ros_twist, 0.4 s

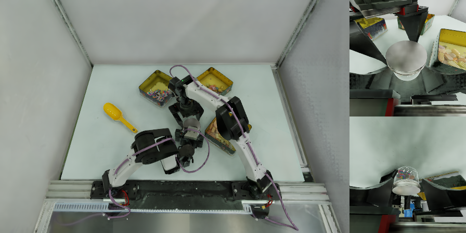R 322 -26 53, -2 -2 -100, 47 -88 1, 87. L 287 -36 21, 97 -22 -8, -22 -98 -1, 82. Camera -179 13 951, 51 3 -86, 2 -100 -3

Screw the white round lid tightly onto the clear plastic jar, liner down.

right_twist: {linear: {x: 0.001, y: 0.000, z: 0.000}, angular: {x: 0.00, y: 0.00, z: 0.00}}
right_gripper: {position: 0.088}
left_twist: {linear: {x: 0.000, y: 0.000, z: 0.000}, angular: {x: 0.00, y: 0.00, z: 0.00}}
left_gripper: {position: 0.068}
